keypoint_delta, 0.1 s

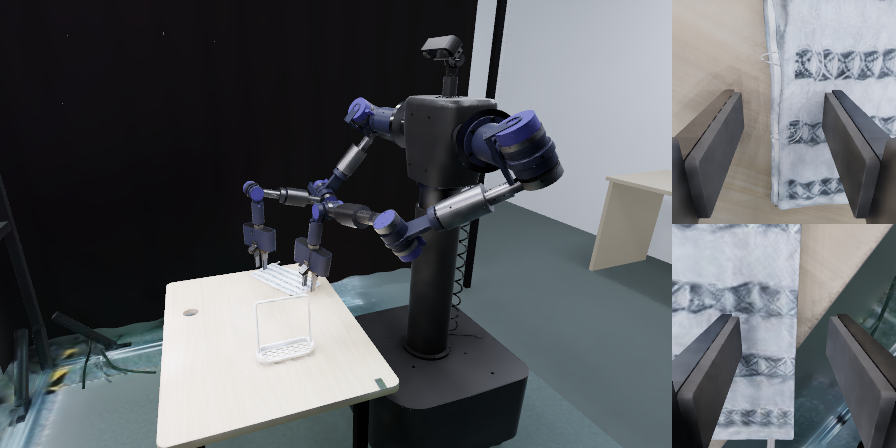R -311 740 1526, -1 100 -1, -80 0 60, 37. L -103 740 1352, -13 99 10, -74 -17 65, 36. Camera 763, 0 34 94, 100 0 0

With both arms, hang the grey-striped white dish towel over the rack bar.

R500500500470500522529500478 L499501500529507477476495523
